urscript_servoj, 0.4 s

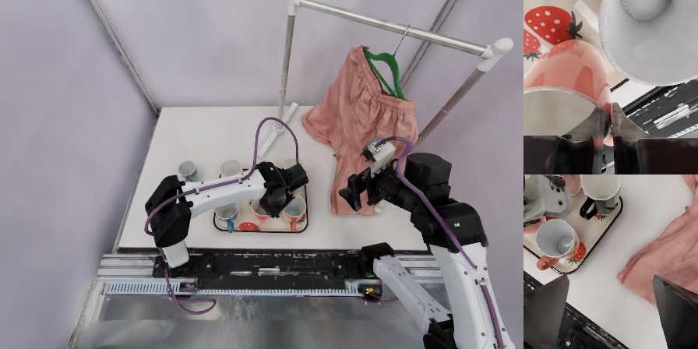R joints 11 39 62 -58 -20 -13, 179 -217 285, 68 48 -55, 57 -82 -1, 82. L joints -62 104 82 -58 -4 -17, 161 6 105, 13 -11 -99, -70 -71 -1, 6. Camera -112 16 856, 49 3 -87, 1 -100 -3
servoj([0.1918, 0.6879, 1.0819, -1.0072, -0.3416, -0.2198]) # right
rq_move(1) # right
servoj([-1.0839, 1.8220, 1.4289, -1.0186, -0.0730, -0.3018]) # left
rq_move(235) # left

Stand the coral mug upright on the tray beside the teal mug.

rq_move(0) # right
servoj([-1.0852, 1.8336, 1.4117, -0.9874, -0.0770, -0.3107]) # left
rq_move(255) # left
